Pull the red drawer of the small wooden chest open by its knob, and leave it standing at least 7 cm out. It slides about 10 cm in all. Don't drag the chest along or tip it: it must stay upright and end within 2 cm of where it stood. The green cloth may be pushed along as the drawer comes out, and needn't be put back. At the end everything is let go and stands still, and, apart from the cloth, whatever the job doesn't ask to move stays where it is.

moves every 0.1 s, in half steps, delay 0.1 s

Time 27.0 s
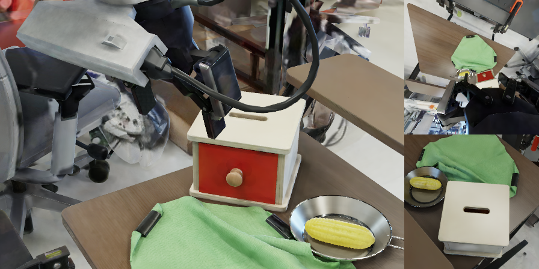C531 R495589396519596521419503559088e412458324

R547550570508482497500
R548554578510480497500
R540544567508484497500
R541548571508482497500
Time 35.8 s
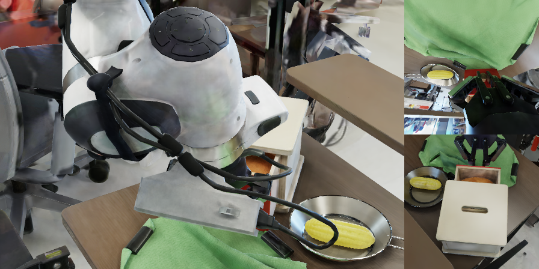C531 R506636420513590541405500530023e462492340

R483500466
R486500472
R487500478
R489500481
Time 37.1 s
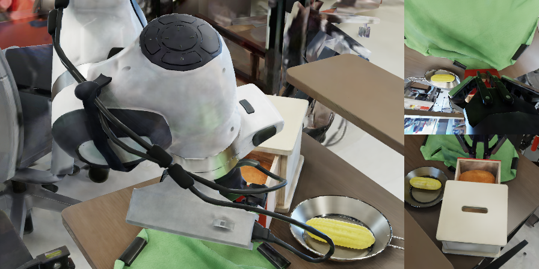C531 R505636415513591540405500530023e463491337

R497500505
R497500505
R497500505
R497500505
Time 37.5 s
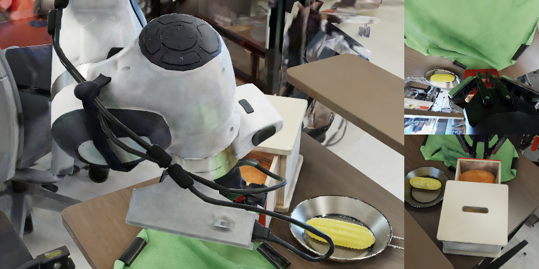C531 R505636415513591540404501529023e463491337

R497500505
R499500504
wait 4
R500500502500500502523
R500500502500500502523
R500500502500500502523
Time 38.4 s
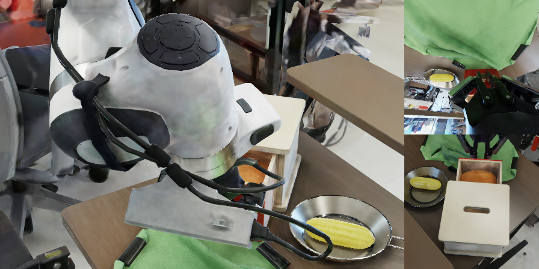C531 R504636416513591541404501529029e463491337

R504500501500502502516
R506498499500502500507
R508498499
R508498499
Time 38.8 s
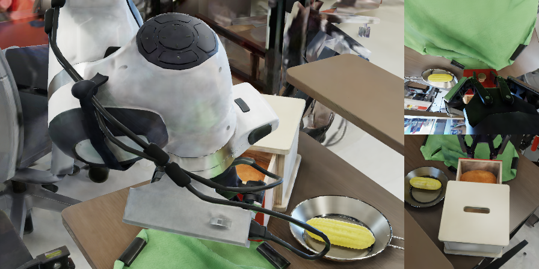C531 R504636416512591541404500528046e462491338

R508498499
R508498499
R508498499
R506500497
R504500497
R498478486500500500511
R493454477500500502511
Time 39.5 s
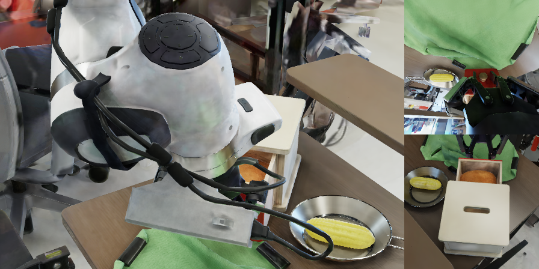C531 R505636416513590541404501529047e462490337

R486416458500500502529
R475384441500498502519
R466378434498498500530
R462386433496498501521
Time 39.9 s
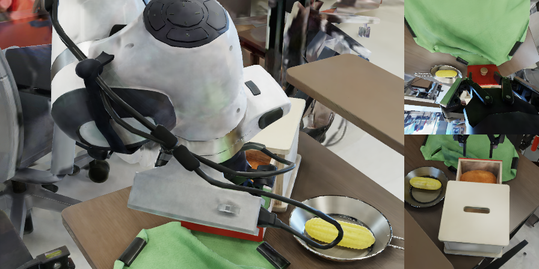C531 R506624412512590542405499530076e457483332

R464424447496498499512
R466458462
R473482478
R478496487
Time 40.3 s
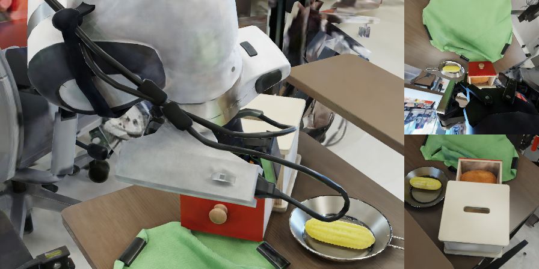C531 R503615406513590541404500529088e449474326

R483498494
R487496496
R491496495
R495494497
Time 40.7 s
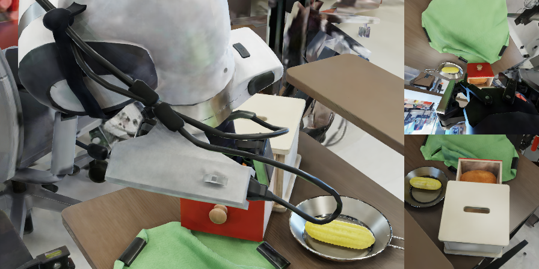C531 R501615405512590541404500529088e448474326

R497496496
R500496498
hold
hold
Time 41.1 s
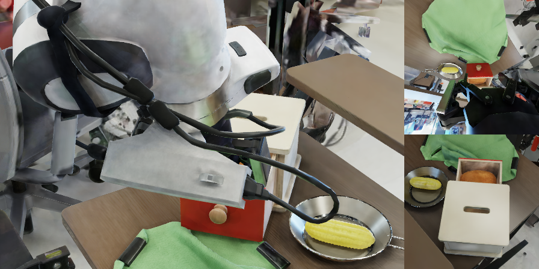C531 R501614405512591541404500529088e448473325

hold
hold
hold
hold
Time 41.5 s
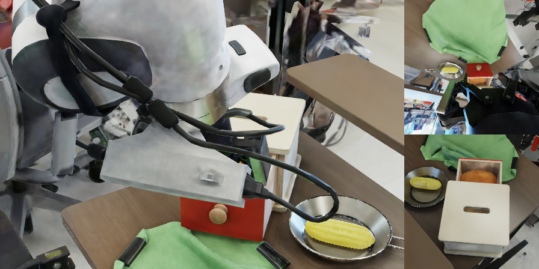C531 R501614405512591541404500529088e447473325

hold
hold
hold
hold
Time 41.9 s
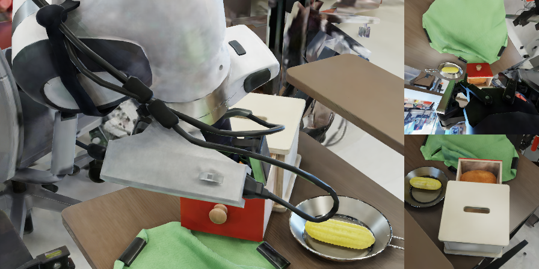C531 R501614405512591541404500529088e447473325

hold
hold
hold
hold
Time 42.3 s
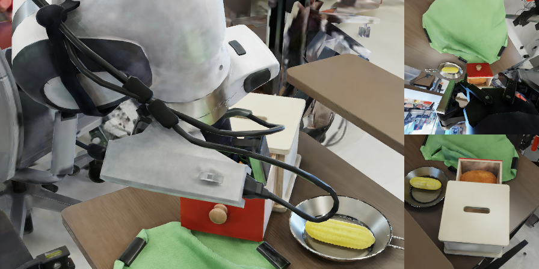C531 R501614405512591541404500529088e447473325

hold
hold
hold
hold
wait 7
done
